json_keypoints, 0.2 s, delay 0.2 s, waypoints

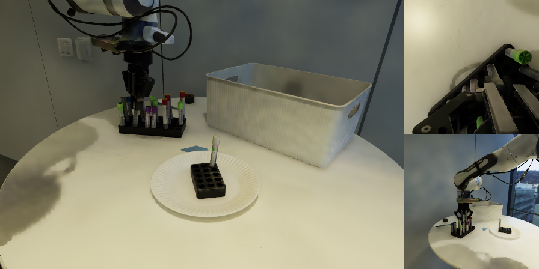R 538 85 84, -12 5 -99, 44 90 -1, 17. Camera -57 -355 346, 83 34 -44, 39 -92 3
{"arm": {"points": [553.3, 79.5, 202.5, 530.4, 68.5, 83.8, 546.6, 101.4, 83.3]}}

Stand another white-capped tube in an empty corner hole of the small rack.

{"arm": {"points": [552.5, 79.8, 203.7, 532.6, 75.6, 85.0, 541.4, 93.7, 84.6]}}
